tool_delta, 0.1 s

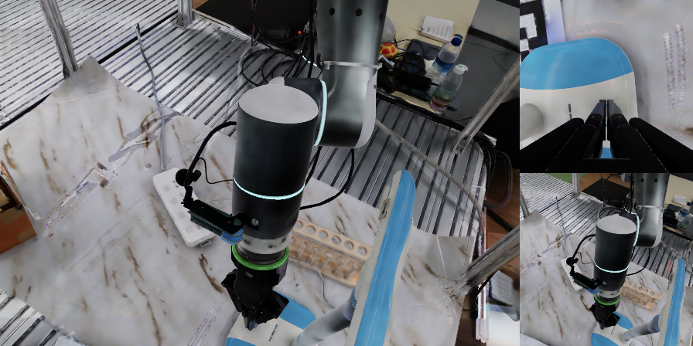R 69 719 203, 3 95 -32, -82 21 54, 0. Camera 778, 9 79 61, 99 -12 0

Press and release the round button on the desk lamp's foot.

R497502504500500500501
